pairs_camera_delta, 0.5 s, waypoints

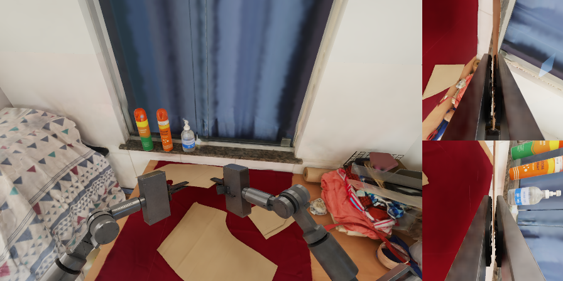R 13 161 805, -59 -7 81, -9 -98 -16, 1. L -104 174 793, 72 -18 67, -9 -98 -16, 1. Base. Camera 829, -1 -79 -61

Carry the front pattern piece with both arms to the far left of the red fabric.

R: position x=-15 y=-20 z=+60 rotation rx=+1.5 ry=-11.0 rz=-10.4 grip=-1 | L: position x=-7 y=+1 z=+39 rotation rx=+1.2 ry=-11.3 rz=-10.4 grip=-1 | base forward=+0 left=+0 turn_left=+0.0
